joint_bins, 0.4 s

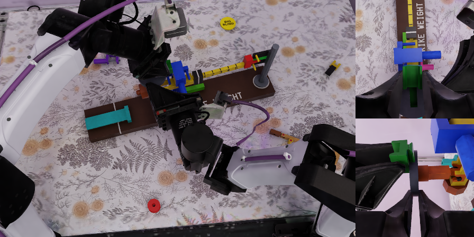R joints 60 102 42 61 46 89, 318 49 192, 97 24 1, 2 -1 -100, 10. L joints -28 104 100 -49 38 41, 356 22 222, 14 -77 -62, -99 -15 -3, 24. Camera -47 19 813, 42 -2 -91, -7 -100 -1

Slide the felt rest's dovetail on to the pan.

128 128 128 128 128 128 0 128 128 128 127 128 128 0
